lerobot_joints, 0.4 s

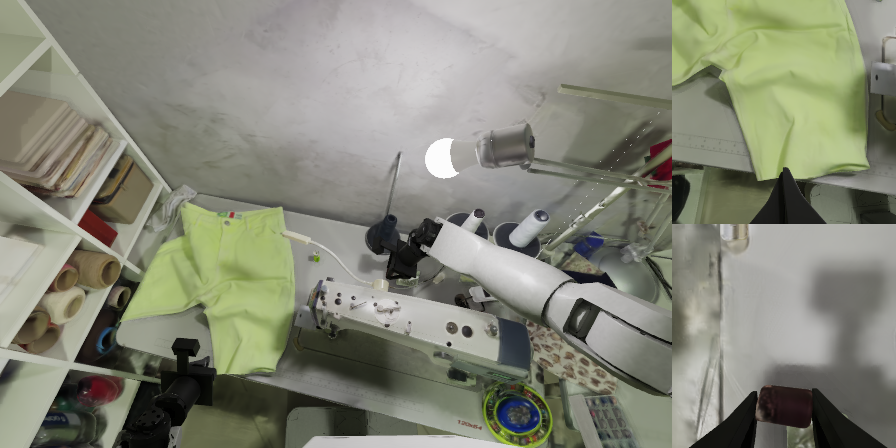R joints -36 -28 72 56 -11 -23 49, 526 -106 66, -10 39 -92, 96 -21 -20, 32. L joints -48 13 12 -116 10 29 12, 263 347 195, 65 -6 -76, -9 -100 1, 0. Torso joints -45. Base. Head 0 60. Camera 161 59 990, 50 0 -87, -1 -100 0
{"right_j1.pos": -35.7, "right_j2.pos": -27.7, "right_j3.pos": 72.0, "right_j4.pos": 55.7, "right_j5.pos": -10.6, "right_j6.pos": -23.0, "right_j7.pos": 49.2, "right_grip.pos": 36, "left_j1.pos": -47.7, "left_j2.pos": 12.6, "left_j3.pos": 12.4, "left_j4.pos": -115.7, "left_j5.pos": 9.6, "left_j6.pos": 29.1, "left_j7.pos": 11.7, "left_grip.pos": 0, "t1.pos": -44.7, "forward.pos": 0.0, "left.pos": 0.0, "turn_left.pos": 0.0, "pan.pos": 0.0, "tilt.pos": 60.1}

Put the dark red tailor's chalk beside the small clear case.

{"right_j1.pos": -36.8, "right_j2.pos": -20.3, "right_j3.pos": 74.0, "right_j4.pos": 42.3, "right_j5.pos": -9.2, "right_j6.pos": -16.0, "right_j7.pos": 50.0, "right_grip.pos": 53, "left_j1.pos": -47.7, "left_j2.pos": 12.6, "left_j3.pos": 12.4, "left_j4.pos": -115.7, "left_j5.pos": 9.6, "left_j6.pos": 29.1, "left_j7.pos": 11.7, "left_grip.pos": 0, "t1.pos": -44.7, "forward.pos": 0.0, "left.pos": 0.0, "turn_left.pos": 0.0, "pan.pos": 0.0, "tilt.pos": 60.0}
